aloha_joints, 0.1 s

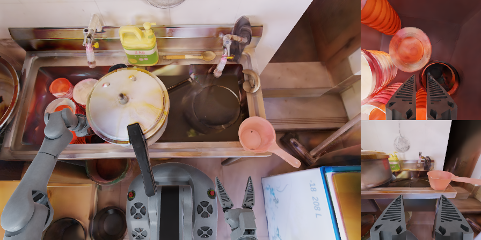R joints -144 5 8 -167 4 -24 6, 354 -258 340, 93 0 -37, 0 -100 0, 119. L joints 9 43 72 -54 10 22 -65, 633 414 119, 17 5 -98, -95 -25 -17, 33. Camera 325 -49 1186, 31 0 -95, -1 -100 0
[0.153, 0.759, 1.255, -0.935, 0.170, 0.384, -1.132, 0.28, -2.519, 0.081, 0.140, -2.916, 0.076, -0.422, 0.107, 0.99]

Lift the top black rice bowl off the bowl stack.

[0.130, 0.768, 1.323, -0.945, 0.113, 0.392, -1.102, 0.00, -2.519, 0.081, 0.140, -2.916, 0.076, -0.422, 0.107, 0.99]
